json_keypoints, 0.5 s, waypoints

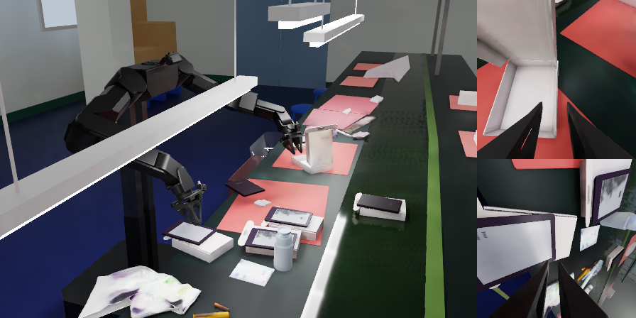R 395 -424 99, 49 -9 -87, 85 -16 49, 15. L 524 442 80, 55 -46 -70, -67 -74 -3, 38. Camera 1007 -1658 821, -33 88 -34, 94 35 0
{"right": {"points": [336.3, -413.3, 203.2, 379.7, -421.5, 90.3, 409.6, -427.2, 107.5]}, "left": {"points": [458.5, 497.3, 163.4, 504.6, 420.0, 78.8, 543.4, 463.4, 80.4]}}

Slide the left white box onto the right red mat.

{"right": {"points": [208.3, -391.9, 164.7, 293.0, -404.7, 78.1, 316.8, -408.9, 112.1]}, "left": {"points": [462.8, 497.1, 151.0, 506.1, 420.0, 64.5, 546.1, 464.7, 65.5]}}
